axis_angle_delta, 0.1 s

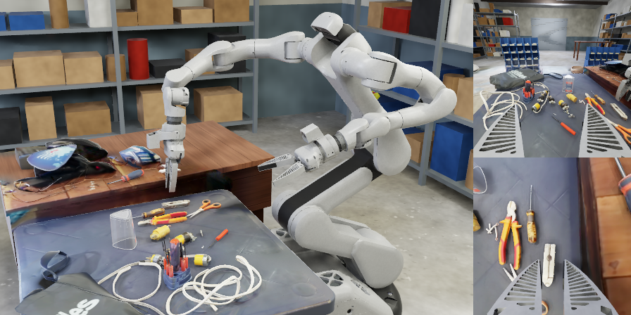R 583 -120 82, 11 7 -99, 3 -100 -7, 41. L 349 247 232, 94 -3 -33, -3 -100 1, 119. Camera 989 1682 864, -33 -88 -34, -94 35 0

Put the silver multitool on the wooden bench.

right position: -0.4 0.2 -1.2; rotation: -0.08 0.47 -0.88 1.6; gripper: 4.3
